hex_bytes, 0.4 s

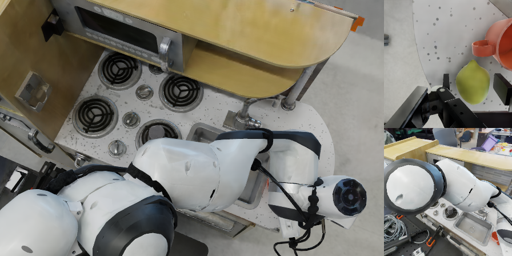R 284 1058 186, -4 98 17, -20 -17 96, 59. Camera 1081, 0 94 34, 100 0 0

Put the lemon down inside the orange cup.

80880180280080080052E
